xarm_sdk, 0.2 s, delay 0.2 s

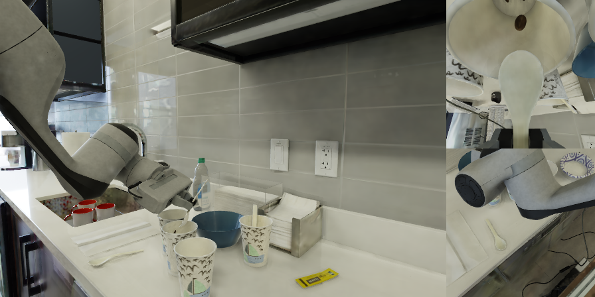R 583 52 174, 45 -77 -46, 87 49 1, 12. Camera 180 -421 367, 74 67 -9, 67 -74 0
arm.set_servo_cartesian([582.6, 51.6, 174.0, 178.3, 62.9, 118.2])
arm.set_gripper_position(135)

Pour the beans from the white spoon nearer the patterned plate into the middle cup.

arm.set_servo_cartesian([573.7, 54.6, 170.9, 180.2, 68.3, 119.4])
arm.set_gripper_position(95)
